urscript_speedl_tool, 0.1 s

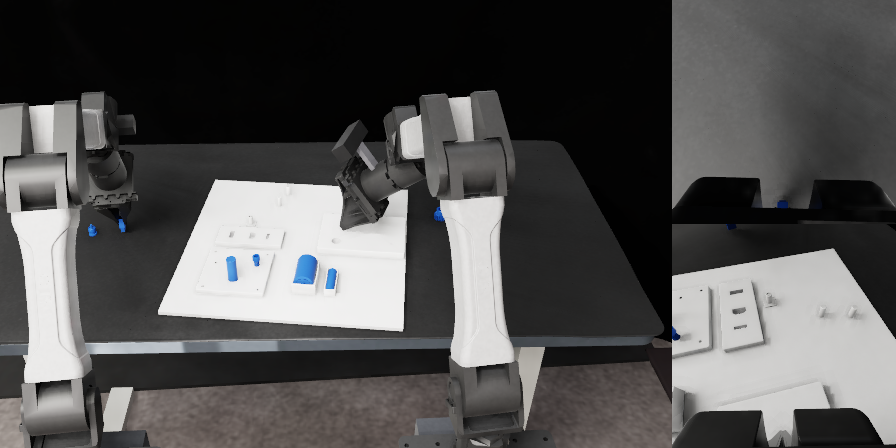R 17 744 1011, -75 62 24, 31 2 95, 0. L -386 746 1032, -7 85 53, 99 0 13, 7. Camera 776, 0 59 81, 100 0 0

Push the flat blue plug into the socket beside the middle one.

speedl(in_tool([0.000, 0.000, 0.000, 0.00, 0.00, 0.00]), a=5) # right
rq_move(255) # right
speedl(in_tool([0.032, 0.073, -0.074, -0.06, 0.12, 0.01]), a=5) # left
rq_move(255) # left
